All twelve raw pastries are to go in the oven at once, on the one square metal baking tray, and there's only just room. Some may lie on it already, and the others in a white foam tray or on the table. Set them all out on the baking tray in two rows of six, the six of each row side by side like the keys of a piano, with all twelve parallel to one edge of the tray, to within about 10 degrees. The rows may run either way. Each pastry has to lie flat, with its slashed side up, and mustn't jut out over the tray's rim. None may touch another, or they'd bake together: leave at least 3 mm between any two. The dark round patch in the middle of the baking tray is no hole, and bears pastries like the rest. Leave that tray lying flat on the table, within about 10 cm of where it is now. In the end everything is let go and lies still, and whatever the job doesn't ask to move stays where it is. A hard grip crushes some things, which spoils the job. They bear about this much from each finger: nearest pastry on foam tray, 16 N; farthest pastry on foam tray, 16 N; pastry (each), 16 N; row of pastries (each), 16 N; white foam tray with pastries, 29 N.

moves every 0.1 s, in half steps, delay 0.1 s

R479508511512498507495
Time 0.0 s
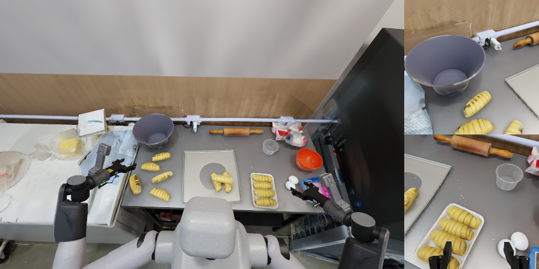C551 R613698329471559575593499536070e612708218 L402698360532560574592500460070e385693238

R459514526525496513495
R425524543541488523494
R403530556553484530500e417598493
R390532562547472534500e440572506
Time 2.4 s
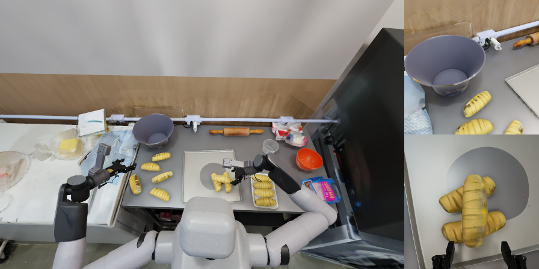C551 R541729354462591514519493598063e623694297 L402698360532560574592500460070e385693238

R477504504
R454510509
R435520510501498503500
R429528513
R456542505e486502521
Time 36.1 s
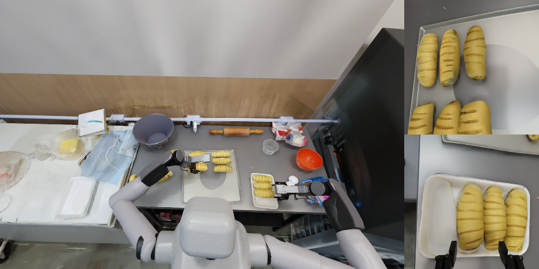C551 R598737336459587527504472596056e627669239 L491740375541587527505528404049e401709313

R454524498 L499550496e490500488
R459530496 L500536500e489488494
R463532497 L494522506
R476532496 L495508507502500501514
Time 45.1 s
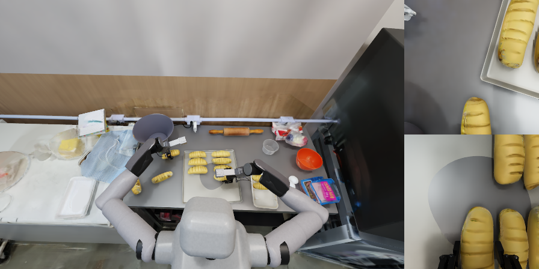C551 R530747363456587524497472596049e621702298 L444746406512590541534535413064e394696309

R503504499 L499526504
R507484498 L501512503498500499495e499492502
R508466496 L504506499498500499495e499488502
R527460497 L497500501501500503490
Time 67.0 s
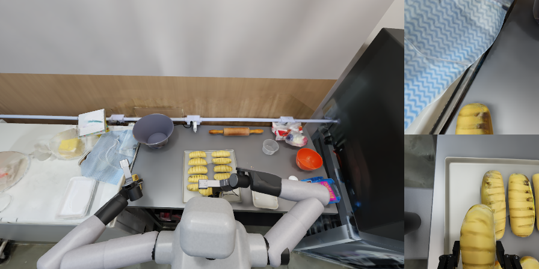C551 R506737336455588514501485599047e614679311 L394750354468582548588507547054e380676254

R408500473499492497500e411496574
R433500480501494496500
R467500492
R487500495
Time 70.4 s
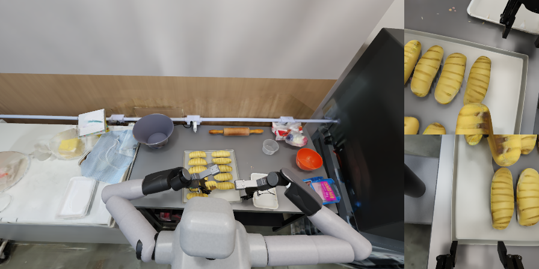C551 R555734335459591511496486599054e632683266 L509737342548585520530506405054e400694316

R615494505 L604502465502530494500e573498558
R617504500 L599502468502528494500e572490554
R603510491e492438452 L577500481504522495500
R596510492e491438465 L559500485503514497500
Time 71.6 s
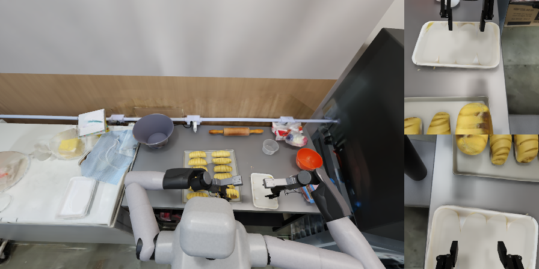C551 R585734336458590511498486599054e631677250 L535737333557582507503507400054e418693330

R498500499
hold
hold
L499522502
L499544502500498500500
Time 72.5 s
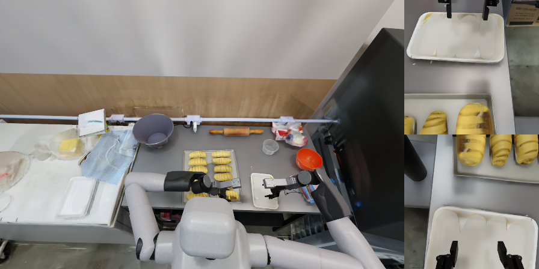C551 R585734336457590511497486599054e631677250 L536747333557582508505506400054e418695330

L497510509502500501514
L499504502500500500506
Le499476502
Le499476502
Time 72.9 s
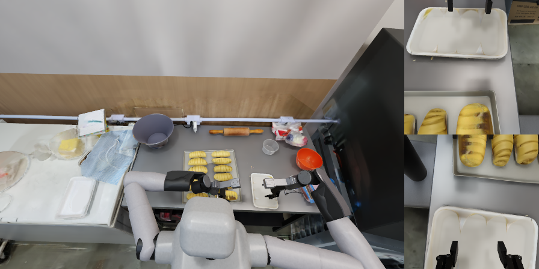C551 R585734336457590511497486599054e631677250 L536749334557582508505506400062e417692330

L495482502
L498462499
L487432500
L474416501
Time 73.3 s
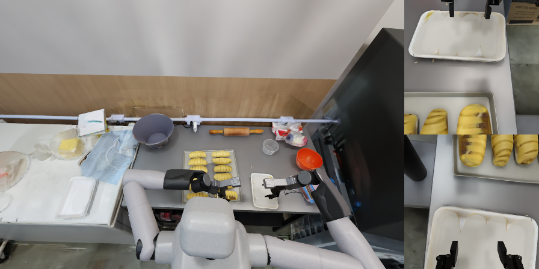C551 R585734336457590511497486599054e631677250 L535744334556582507505506400061e416687330

L467438503e463438478
L463466503e459446472
L472490501
L491498501
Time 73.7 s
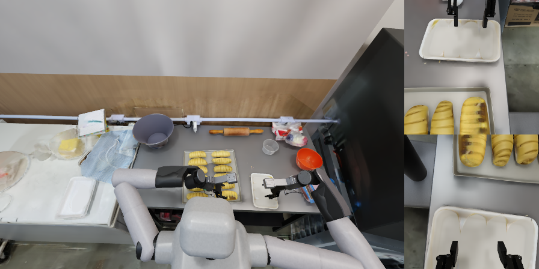C551 R585734336457590511497486599054e631677250 L528733334557582508505507400061e411679326

hold
hold
hold
L472500501
L444498501499500504500
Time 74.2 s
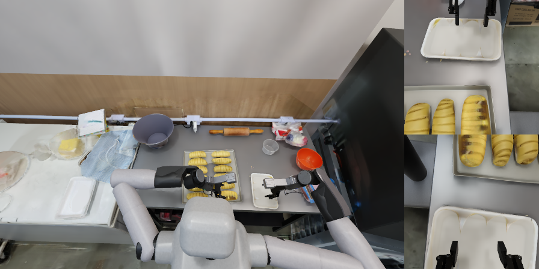C551 R585734336457590511497486599054e631677250 L527733334557582508504507400061e408678324

L402498507498498506500
L376498508499498508500
L362500512497496508500
L365498509497498508500
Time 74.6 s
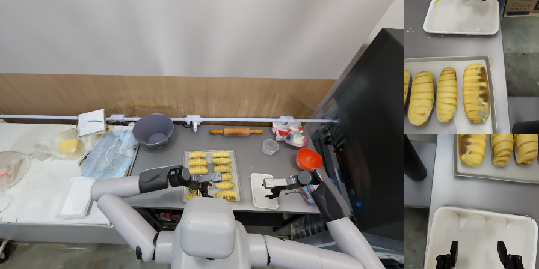C551 R585734336457590511497486599054e631677250 L506733335553585507503506400061e394677310

L362496510497496508500
L365496509498496506500
L366496511498496506500
L368496512498496506500
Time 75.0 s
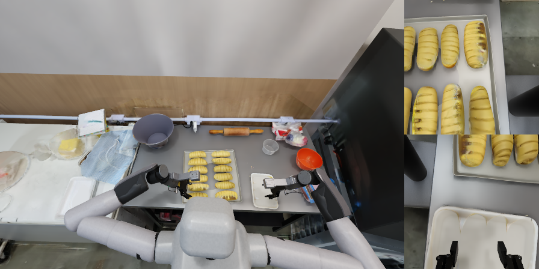C551 R585734336457590511497486599054e631677250 L478733336548588505502504400061e381679285

L397496509
L427498508499496502500
L464500504
L490498503
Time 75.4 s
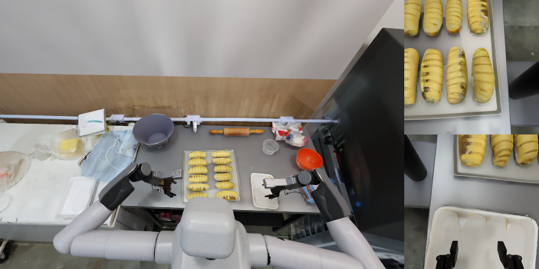C551 R585734336457590511497486599054e631677250 L459733338545589505503504400061e379683271

hold
hold
hold
hold
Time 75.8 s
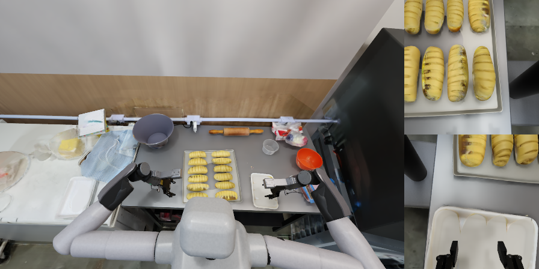C551 R585734336457590511497486599054e631677250 L459733338545589505504504400061e378683271

hold
hold
hold
hold
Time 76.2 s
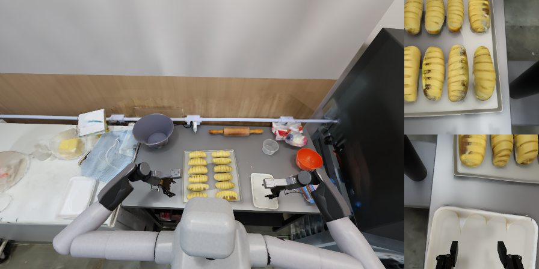C551 R585734336457590511497486599054e631677250 L459733338545589505504504400061e378683271

hold
hold
hold
hold
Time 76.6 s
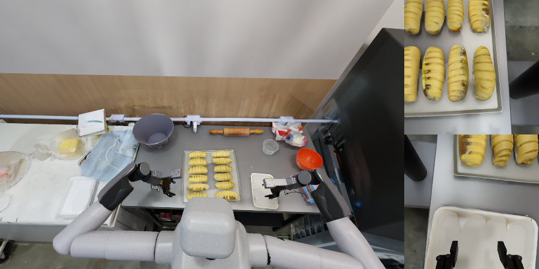C551 R585734336457590511497486599054e631677250 L459733338545589505504504400061e378683271

done
